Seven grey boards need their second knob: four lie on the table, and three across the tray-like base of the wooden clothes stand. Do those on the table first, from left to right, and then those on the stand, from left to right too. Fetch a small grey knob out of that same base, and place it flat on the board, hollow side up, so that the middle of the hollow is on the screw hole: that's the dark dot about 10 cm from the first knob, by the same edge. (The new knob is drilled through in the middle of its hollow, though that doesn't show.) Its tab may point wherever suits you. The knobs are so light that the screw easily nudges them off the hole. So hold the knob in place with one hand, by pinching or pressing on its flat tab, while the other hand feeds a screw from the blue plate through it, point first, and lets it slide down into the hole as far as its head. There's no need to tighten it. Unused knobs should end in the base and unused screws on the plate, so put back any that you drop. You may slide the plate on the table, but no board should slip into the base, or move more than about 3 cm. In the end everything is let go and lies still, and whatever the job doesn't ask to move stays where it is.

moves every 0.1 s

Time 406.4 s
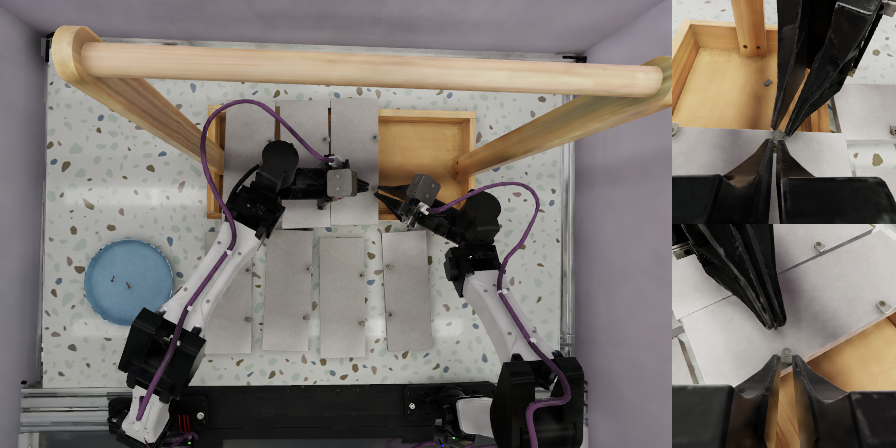C587 R533705268414525545547503588009 L526699269598520504505495400005

hold
hold
hold
hold
R501500500
hold
hold
R502499500
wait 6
R500500500 L501499500
L502499500
L506500500
R500501500 L509500501
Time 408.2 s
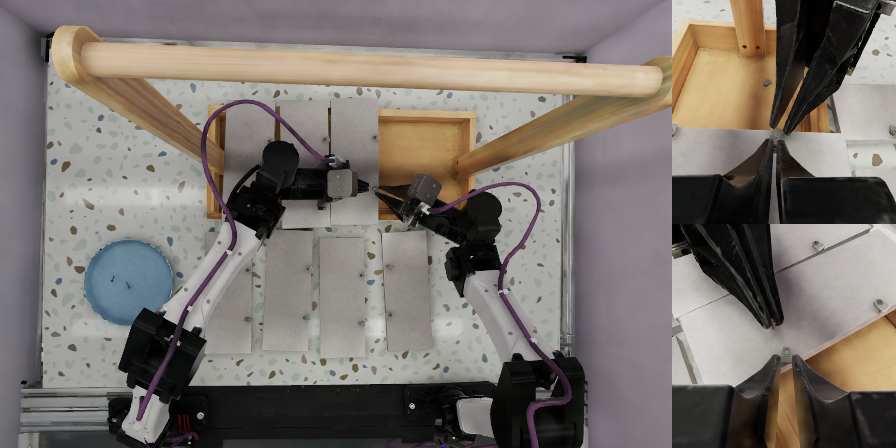C587 R533705268414525545547503588009 L526700268598520503504495400005

R500501500 L510500501
R499501499 L510501503
R499502499 L510501506
R499502500 L509503508
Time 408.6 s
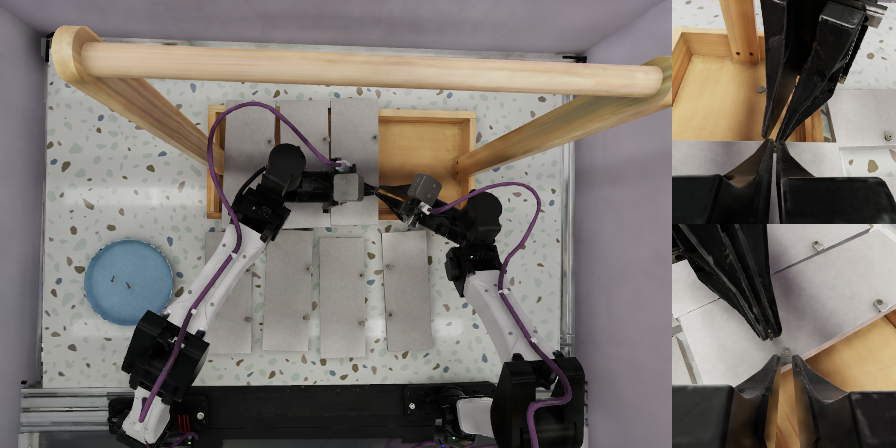C587 R533705268414525545547503588009 L529698267598519502503496400005

L508506508
L507511508499497501496
L505514507498497502496
L504514508498497502496
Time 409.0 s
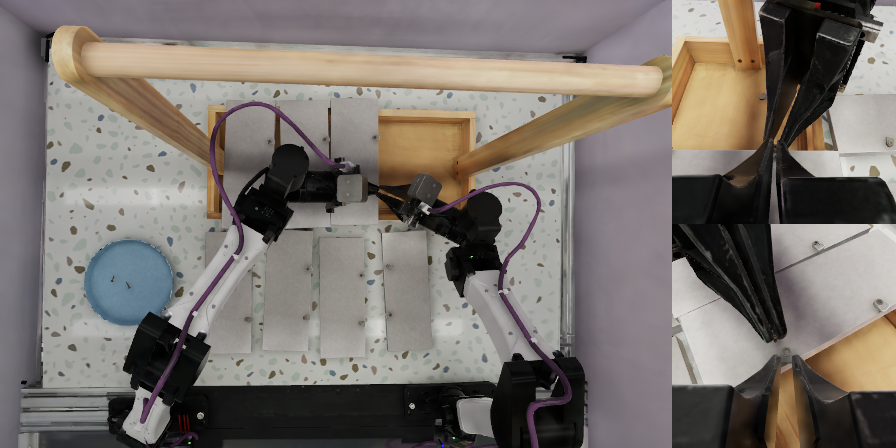C587 R533705268414525545547503588009 L530697267598519502503497400005

L503514508498497501496
L503515508498497501496
L503515507498498501496
L503514507
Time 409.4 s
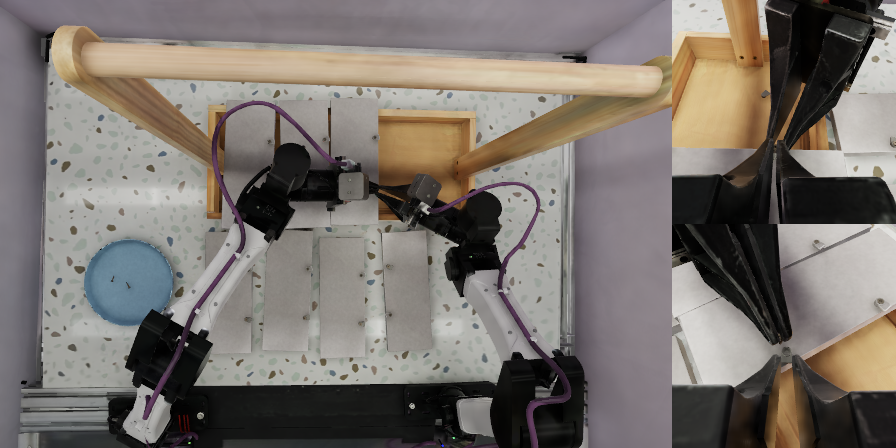C587 R533706268414525545547503588009 L531699268598520503504496400005

L502509504
L501502502
L501496501
L501495500
